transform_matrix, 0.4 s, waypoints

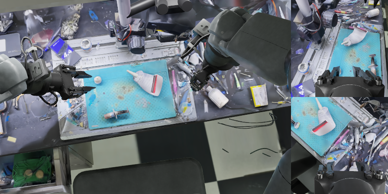R 420 -217 105, -6 12 -99, 66 -74 -13, 57. L 461 88 100, 15 -61 -78, -98 -22 -1, 35. Camera 115 -22 1209, 25 -3 -97, -13 -99 0
right matrix: 0.747 0.662 -0.064 0.420 0.664 -0.739 0.116 -0.217 0.030 -0.129 -0.991 0.105; gripper: 0.057
left matrix: 0.166 -0.975 0.145 0.461 -0.760 -0.220 -0.611 0.088 0.628 -0.009 -0.778 0.100; gripper: 0.035

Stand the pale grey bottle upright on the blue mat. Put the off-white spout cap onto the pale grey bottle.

right matrix: 0.797 0.581 -0.166 0.402 0.595 -0.803 0.045 -0.277 -0.107 -0.134 -0.985 0.082; gripper: 0.056
left matrix: 0.314 -0.922 0.224 0.480 -0.754 -0.386 -0.532 0.094 0.578 -0.002 -0.816 0.059; gripper: 0.036
